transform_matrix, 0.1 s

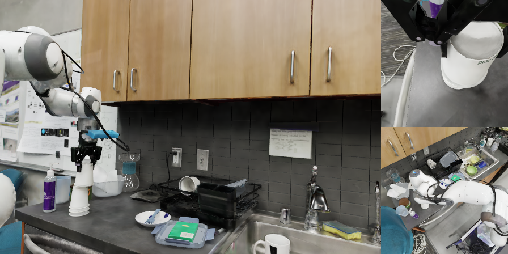R 580 288 192, -1 4 -100, 100 -5 -1, 63. Camera -173 -529 381, 91 41 1, 41 -91 3
matrix: 0.053 0.999 -0.008 0.580 0.998 -0.053 0.045 0.288 0.044 -0.010 -0.999 0.192; gripper: 0.063

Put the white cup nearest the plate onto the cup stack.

matrix: 0.078 0.997 -0.005 0.580 0.997 -0.078 0.005 0.298 0.005 -0.005 -1.000 0.204; gripper: 0.062
